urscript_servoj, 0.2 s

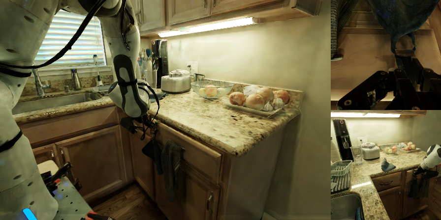R joints -17 32 26 -126 -124 156 131, 587 99 -93, 60 -12 -79, 20 98 0, 19. Camera 14 -487 318, 71 62 -34, 65 -76 -2
servoj([-0.3048, 0.5606, 0.4514, -2.1918, -2.1694, 2.7232, 2.2930])
rq_move(198)

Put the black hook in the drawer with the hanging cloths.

servoj([-0.3084, 0.4452, 0.4987, -2.3818, -2.2146, 2.6885, 2.4230])
rq_move(254)
